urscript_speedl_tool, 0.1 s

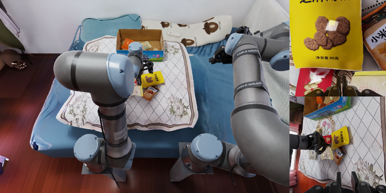R 321 602 579, -65 73 23, 75 66 1, 20. L -62 904 674, 0 100 0, 18 0 -98, 5. Camera 931, -2 85 53, 100 2 0

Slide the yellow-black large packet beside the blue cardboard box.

speedl(in_tool([0.000, 0.000, 0.000, 0.00, 0.00, 0.00]), a=5) # right
rq_move(196) # right
speedl(in_tool([-0.005, 0.001, 0.005, 0.00, 0.00, 0.00]), a=5) # left
rq_move(239) # left
